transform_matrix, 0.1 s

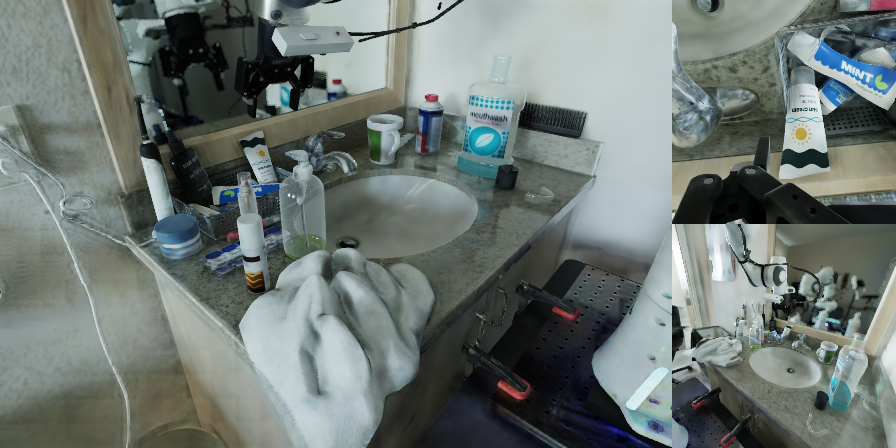R 671 62 194, 27 1 -96, 12 99 4, 88. Camera 60 535 392, 60 -62 -50, -73 -68 -2
matrix: -0.955 0.116 0.272 0.671 0.123 0.992 0.007 0.062 -0.269 0.040 -0.962 0.194; gripper: 0.088

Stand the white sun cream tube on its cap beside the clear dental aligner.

matrix: -0.953 0.097 0.288 0.709 0.103 0.995 0.005 0.052 -0.286 0.034 -0.958 0.175
